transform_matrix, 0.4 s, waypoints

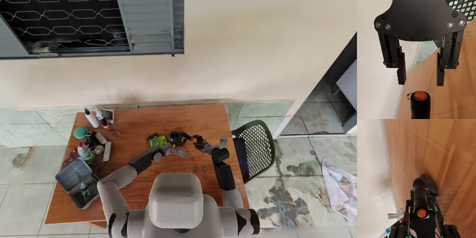R 500 -95 151, 67 47 -58, -63 -7 -77, 39. L 563 -40 95, 63 -74 -23, -55 -21 -81, 27. Camera -98 1 1250, 57 0 -82, -2 -100 -2
right matrix: 0.403 -0.628 0.666 0.500 -0.882 -0.073 0.465 -0.095 -0.244 -0.775 -0.584 0.151; gripper: 0.039
left matrix: -0.550 -0.546 0.632 0.563 -0.640 -0.211 -0.739 -0.040 0.537 -0.811 -0.233 0.095; gripper: 0.027

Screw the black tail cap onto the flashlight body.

right matrix: 0.569 -0.483 0.666 0.503 -0.822 -0.330 0.464 -0.216 -0.004 -0.811 -0.585 0.165; gripper: 0.040
left matrix: -0.258 -0.671 0.695 0.581 -0.495 -0.526 -0.691 -0.094 0.830 -0.523 -0.197 0.093; gripper: 0.000
